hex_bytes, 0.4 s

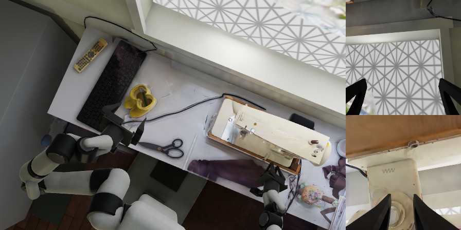R 418 1195 -104, 34 63 70, -82 -16 54, 26. L -123 900 86, 42 62 66, -85 0 53, 89. Camera 1349, 1 100 9, 100 -1 0

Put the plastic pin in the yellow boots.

8BB89380B9528EA7F4B05800800800800800800022
